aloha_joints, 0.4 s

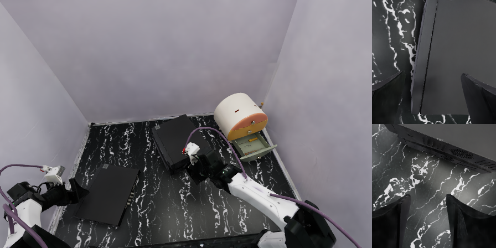R joints 34 82 55 -17 -4 -8, 310 -80 130, 57 46 -68, 68 -73 7, 51. L joints 48 82 54 -39 45 37, 264 446 108, 72 -26 -65, -9 -95 28, 84. Camera -48 -33 873, 65 -2 -76, -7 -100 -3
[0.841, 1.429, 0.943, -0.680, 0.783, 0.642, 0.94, 0.601, 1.428, 0.960, -0.289, -0.062, -0.138, 0.57]

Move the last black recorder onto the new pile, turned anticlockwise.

[0.841, 1.429, 0.943, -0.680, 0.783, 0.642, 0.95, 0.801, 1.487, 0.958, -0.143, 0.156, 0.173, 0.64]
